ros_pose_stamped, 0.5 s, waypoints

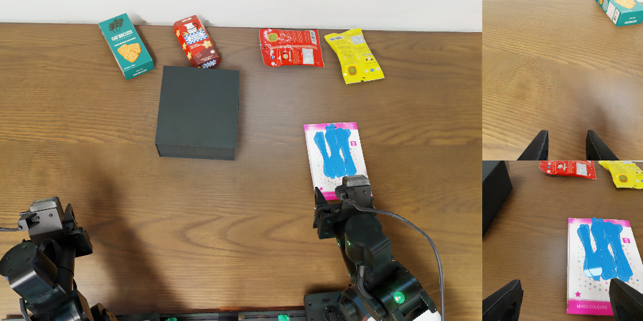R 224 -216 153, 88 1 -47, 2 -100 1, 60. L 234 311 141, 88 11 -46, 12 -99 1, 25. Camera 31 45 924, 33 -10 -94, -11 -99 7
right_pose: {position: {x: 0.2241, y: -0.2157, z: 0.1526}, orientation: {x: 0.858, y: 0.012, z: 0.514, w: 0.001}}
right_gripper: {position: 0.0601}
left_pose: {position: {x: 0.2344, y: 0.3106, z: 0.1408}, orientation: {x: -0.854, y: -0.057, z: -0.517, w: 0.027}}
left_gripper: {position: 0.0249}

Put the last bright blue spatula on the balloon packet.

right_pose: {position: {x: 0.2241, y: -0.2147, z: 0.1553}, orientation: {x: 0.856, y: 0.010, z: 0.517, w: -0.002}}
right_gripper: {position: 0.0602}
left_pose: {position: {x: 0.2345, y: 0.3104, z: 0.1409}, orientation: {x: -0.854, y: -0.056, z: -0.517, w: 0.026}}
left_gripper: {position: 0.0251}
